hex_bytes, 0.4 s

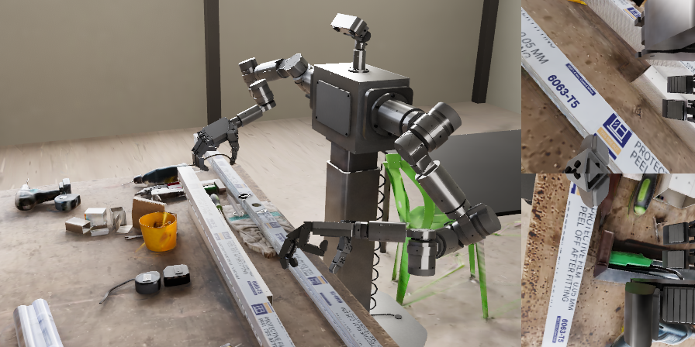R -157 724 2115, 14 99 5, 99 -14 -5, 78, tips -59 -49 146, -82 -139 145, -58 -158 143, -6 -90 63. L 143 758 1375, -8 99 -15, -99 -10 -13, 85, tips -59 67 139, -76 159 130, -56 189 129, -11 105 32. Camera 861, 0 34 94, 100 0 0

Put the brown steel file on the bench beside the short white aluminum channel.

7FE8C48BF86E7AA7665D68008008008008008008008008008008008008127CC82D8E57677116068048317E58287B17F782E7A980A800800800
